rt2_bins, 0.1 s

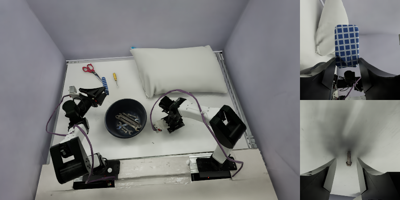R 229 -115 19, -7 7 -99, 88 48 -3, 45. L 357 279 205, 89 -44 -5, 3 -4 100, 51. Camera -111 41 969, 47 -1 -88, -3 -100 -1

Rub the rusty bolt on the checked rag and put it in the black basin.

0 128 128 128 128 128 128 116 128 128 128 128 128 128 220
